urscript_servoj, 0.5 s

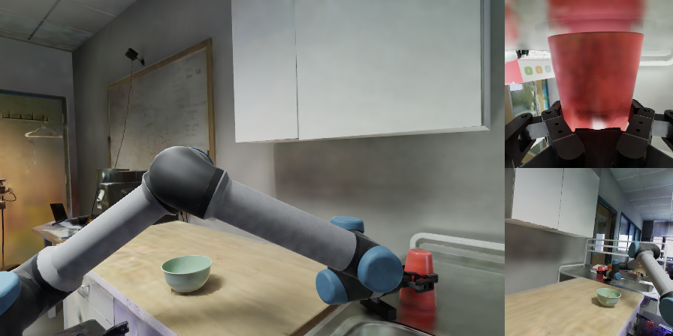R joints -226 -36 61 -22 71 -1, 797 -521 72, 89 -46 -6, 46 89 0, 63. Camera -48 -690 386, 75 66 -4, 66 -75 -2
servoj([-3.9467, -0.6204, 1.0601, -0.3821, 1.2427, -0.0195])
rq_move(66)

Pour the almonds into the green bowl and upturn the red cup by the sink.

servoj([-3.9468, -0.6199, 1.0613, -0.3817, 1.2423, -0.0193])
rq_move(186)
